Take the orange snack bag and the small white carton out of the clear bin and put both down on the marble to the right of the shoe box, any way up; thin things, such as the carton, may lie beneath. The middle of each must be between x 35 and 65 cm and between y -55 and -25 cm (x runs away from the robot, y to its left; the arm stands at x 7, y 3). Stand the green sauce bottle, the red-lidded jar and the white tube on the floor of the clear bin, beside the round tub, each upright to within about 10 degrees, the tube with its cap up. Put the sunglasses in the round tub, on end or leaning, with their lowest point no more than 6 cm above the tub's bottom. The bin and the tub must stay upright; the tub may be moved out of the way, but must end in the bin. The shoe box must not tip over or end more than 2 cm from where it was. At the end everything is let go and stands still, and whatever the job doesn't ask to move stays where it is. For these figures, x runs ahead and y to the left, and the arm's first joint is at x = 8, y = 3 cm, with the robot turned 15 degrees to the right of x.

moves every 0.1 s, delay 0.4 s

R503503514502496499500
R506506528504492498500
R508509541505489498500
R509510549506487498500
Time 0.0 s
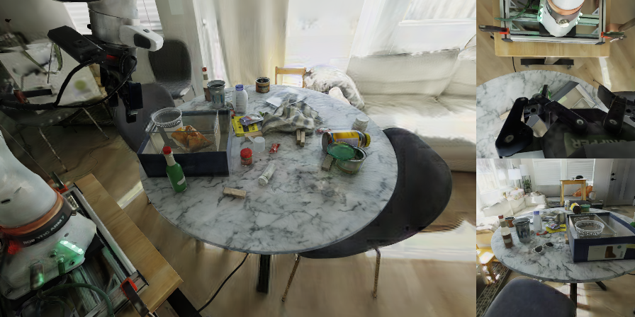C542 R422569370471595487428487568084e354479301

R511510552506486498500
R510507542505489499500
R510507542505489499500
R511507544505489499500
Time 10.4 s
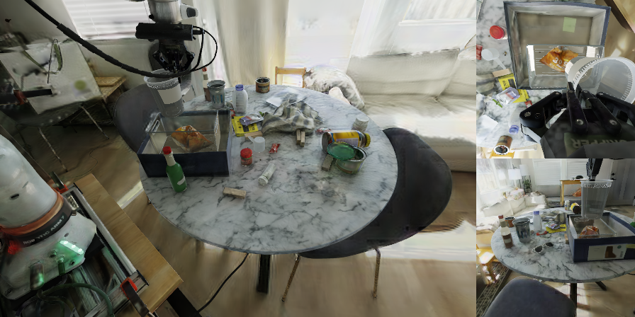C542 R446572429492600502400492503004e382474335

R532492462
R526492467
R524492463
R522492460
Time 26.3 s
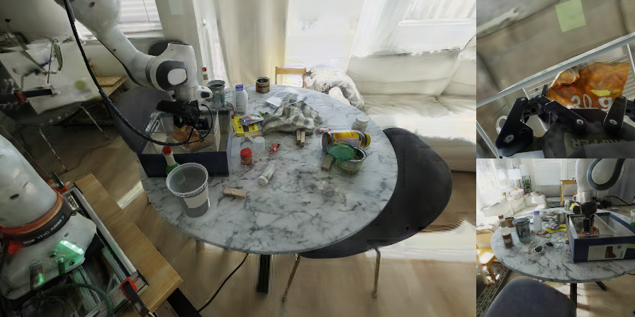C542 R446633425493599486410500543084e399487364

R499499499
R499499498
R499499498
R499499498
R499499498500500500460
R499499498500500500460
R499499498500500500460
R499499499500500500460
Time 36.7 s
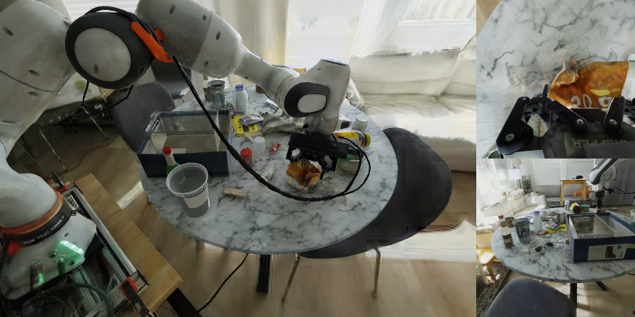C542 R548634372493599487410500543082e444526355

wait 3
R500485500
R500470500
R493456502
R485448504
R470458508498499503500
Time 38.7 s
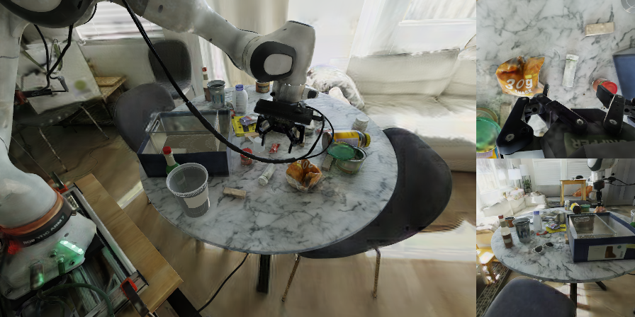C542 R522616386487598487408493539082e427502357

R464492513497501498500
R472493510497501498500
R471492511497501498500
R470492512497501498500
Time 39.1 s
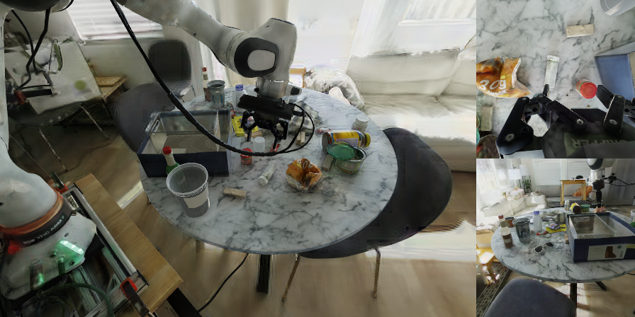C542 R510615390485598486408491539082e421497357

R467492513497502498500
R474492511498502498500
R473492512498501498500
R472491512498501498500
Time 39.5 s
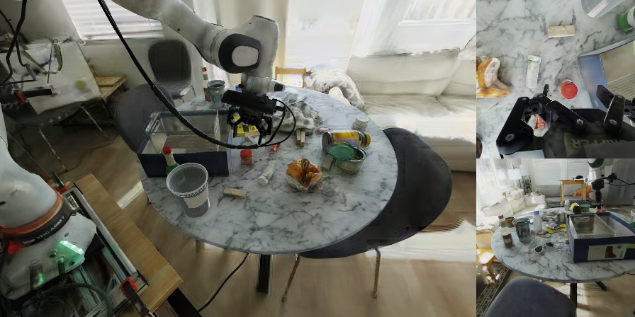C542 R499614395483597485408490538082e416492357

R468491514497501498500
R476492512497502498500
R474492513497502498500
R473491513498502498500
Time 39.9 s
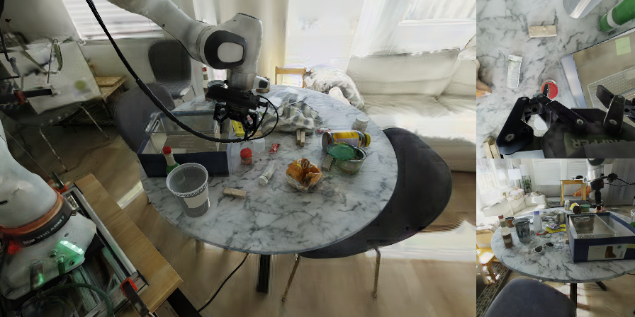C542 R487612400482597485408488538082e411489356

R469491515498501498500
R475491512498502498500
R474491513498502498500
R472491514498502499500
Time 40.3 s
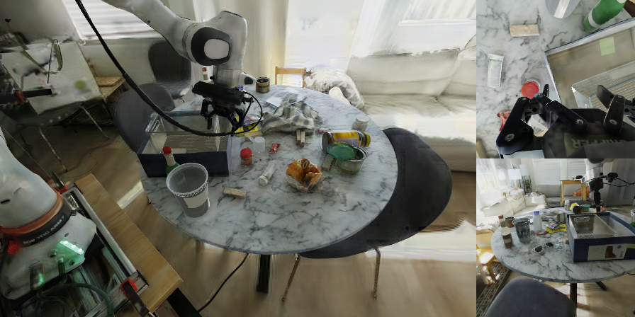C542 R476611405480597484408487537082e406486355

R468491517
R475492515
R473492516498502499500
R471492517498502500500
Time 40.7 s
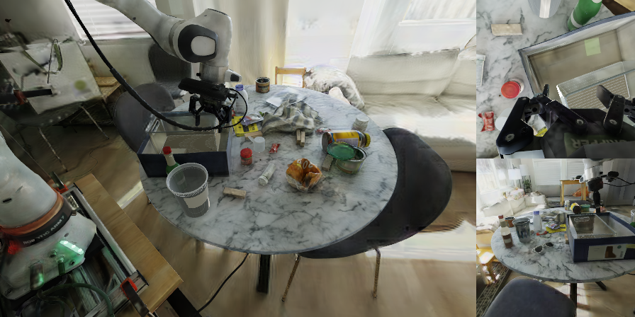C542 R465610410479596483408487536082e402483354

R466493519
R472493516499503501500
R471493517499503501500
R470494517499503501500
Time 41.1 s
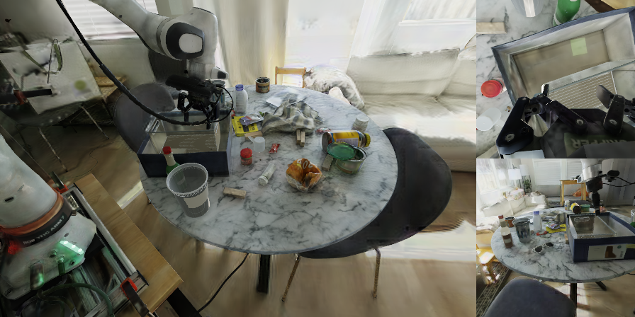C542 R455609414479596481407486535082e398482353

R466495519498503501500
R475495515498503500500
R480506514499503500500
R484516513499503500500
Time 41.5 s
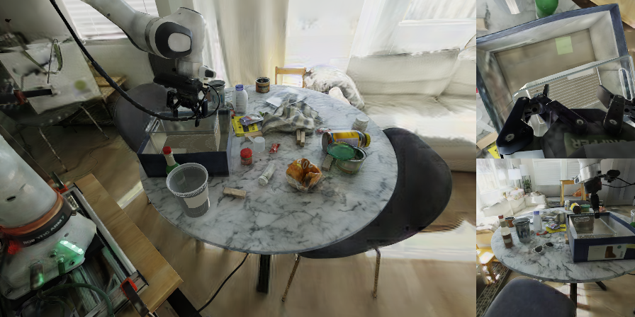C542 R444609419478596481407485534082e395481353

R492526510499504500500
R499532510500504499500
R505533510500504499500
R508529510500504499500
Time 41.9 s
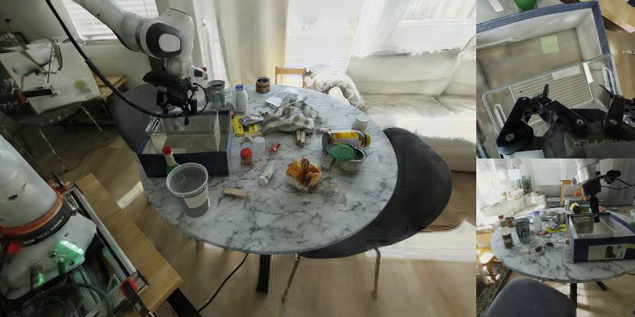C542 R434610423476595480407484533082e393481354

R508524511500503499500
R509519511500503498500
R509515511500503498500
R508513511500503498500
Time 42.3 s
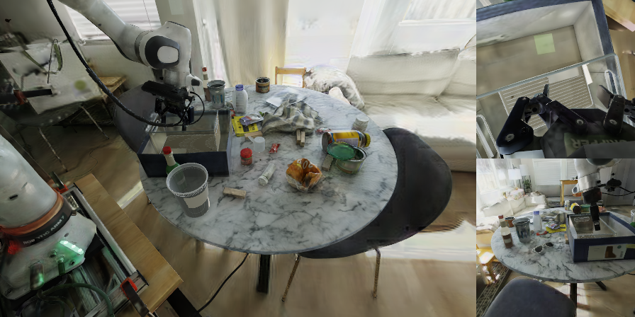C542 R430618423475595479407483534082e394482357

R508512511500503499500
R508512511500503499500
R508513511500503499500
R509511511500503498500
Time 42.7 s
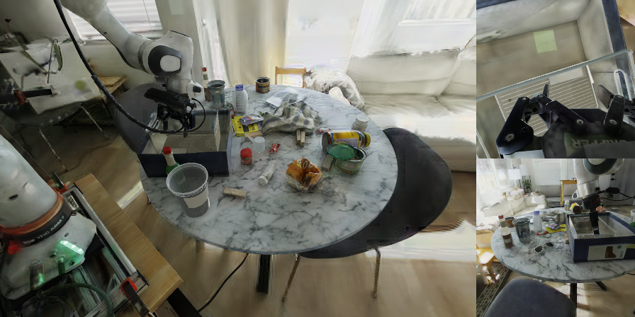C542 R430624423475595479407483534082e396484360

R509508511
R508505511
R508503511
R508503511
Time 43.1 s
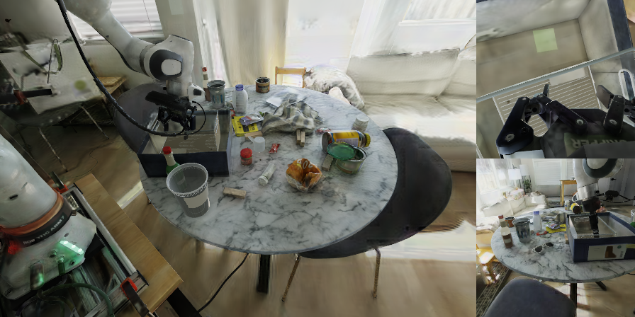C542 R430626422475595479408483534082e397485361

R508502510
R507502508
R505502506
R503501503
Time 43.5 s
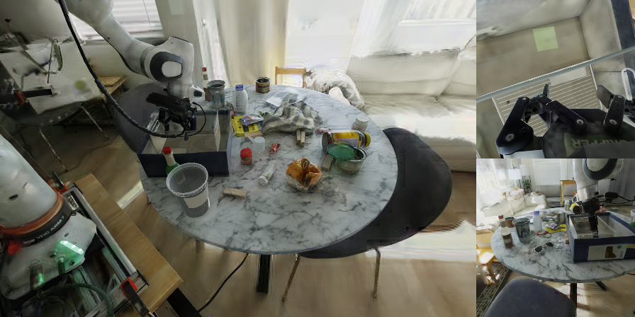C542 R431627423476595479408484535082e397485362

hold
hold
R500498498
R500498497
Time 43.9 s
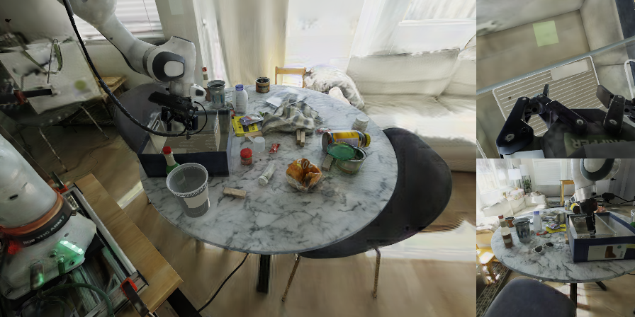C542 R432628425476595480408485537082e398486363

R500498497
R499498497
R500498497
R499498497
R499498497
R499498497
R499498498
R499498498
R500498499
hold
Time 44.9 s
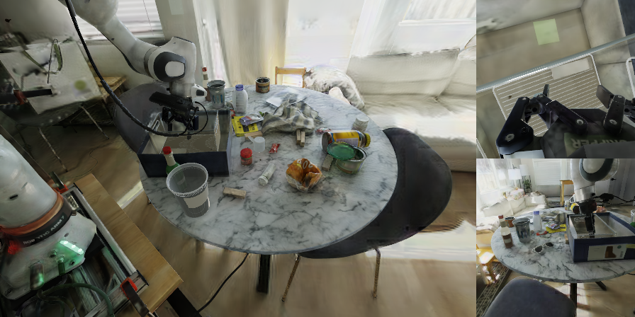C542 R432628426476595480408485537082e398487364

hold
hold
hold
hold
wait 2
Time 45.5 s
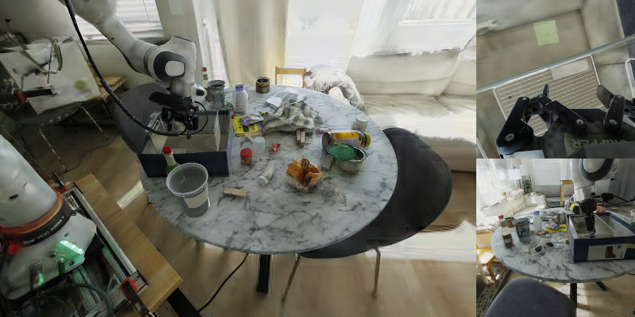C542 R432628426476595480408485537082e398487363

R498507495501495502482
R497514490501490504482
R497520487502486505485
R498523487502485506493
R501524490503486505500
R503522493503488505500
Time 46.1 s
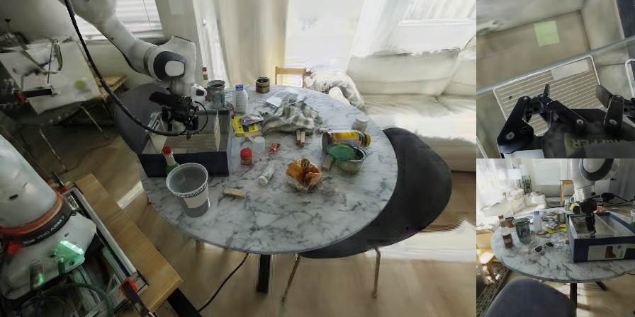C542 R432628425476595479408484535075e398487363

R504520497503490504500
R504518499504491503500
R503517500504492503500
R503517501504492503500
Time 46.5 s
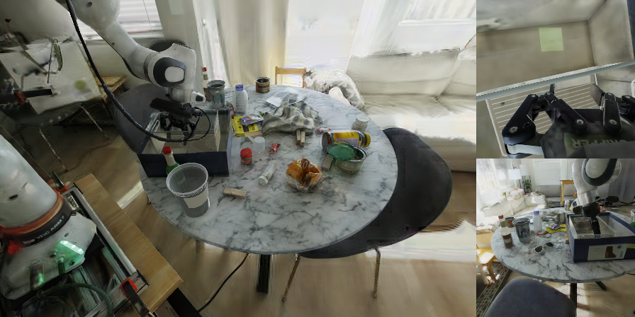C542 R430632420474593476405480524063e399487364

R502517501504492503500
R502516502504493502500
R503514502503495501500
R503512503503496501500
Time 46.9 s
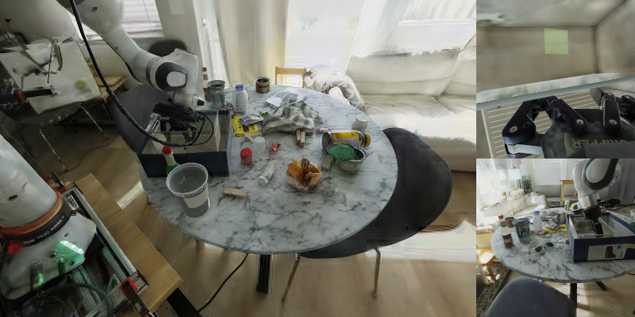C542 R430635418473593474404477517063e400489365

R503511503503497501500
R503510504503498501500
R503510504503498501500
R503509503503499501500
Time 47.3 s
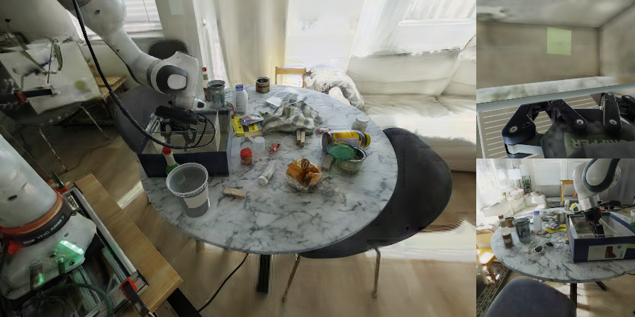C542 R430636417473592473404475512063e401489366

R502506503
R501503503
R499500503
R499498503
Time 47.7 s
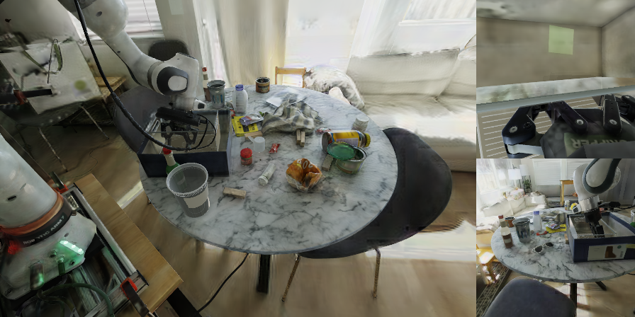C542 R430638417473593474404474510063e402490366

R499498503
R500498502
R500498502
R500498501
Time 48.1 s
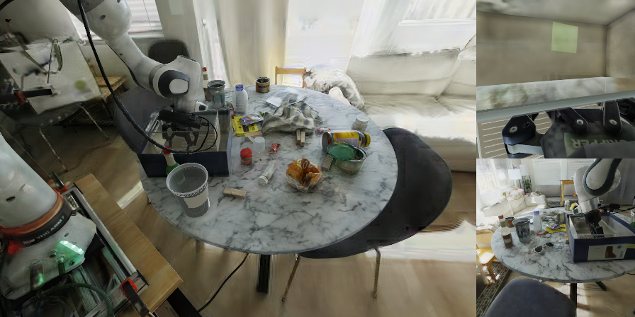C542 R431640417472593475404474509063e403491367

hold
hold
hold
hold
R495499499
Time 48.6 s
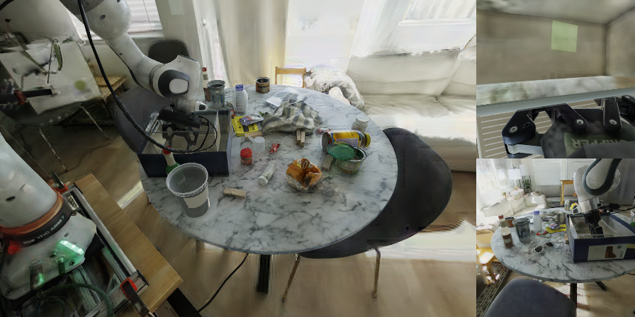C542 R431639418473593475404474509063e403491367

R491499499
R491499499
R492499499
R492499500
R491499500
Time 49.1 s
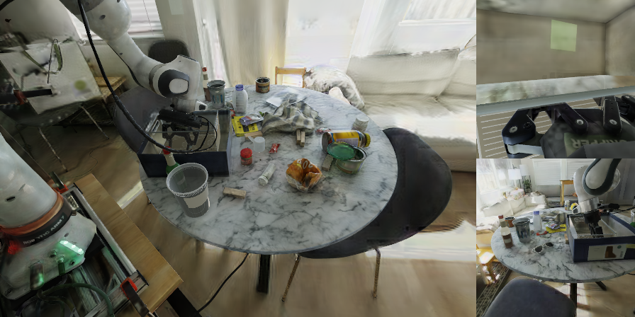C542 R431639418472593476404474510063e403491367

R488499503
R486499505
R485499506
R485499507
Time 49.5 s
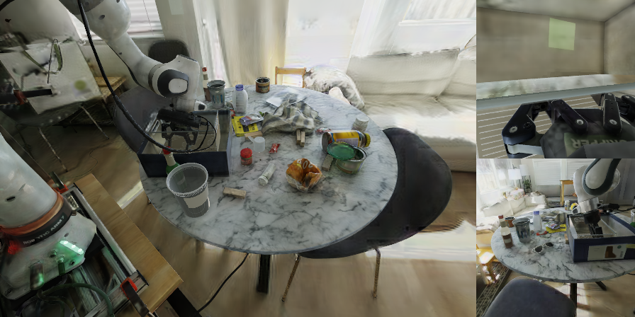C542 R430639419472593476404473509063e403491367

R487499509
R490499510
R493499512
R494500513
